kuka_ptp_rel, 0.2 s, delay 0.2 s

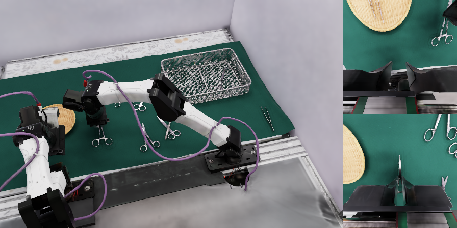R joints 67 144 130 -63 27 64, 255 157 36, 50 -1 -87, -1 -100 0, 10. L joints 10 33 29 -57 8 15, 135 312 77, 50 -6 -87, -13 -99 0, 43. Camera -510 49 1008, 60 -14 -78, -23 -97 0

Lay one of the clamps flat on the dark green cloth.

R: PTP_REL {A1 -0.05, A2 -0.16, A3 -0.22, A4 0.21, A5 -0.07, A6 -0.32}
R: GRIP(25.7)
L: GRIP(43.5)
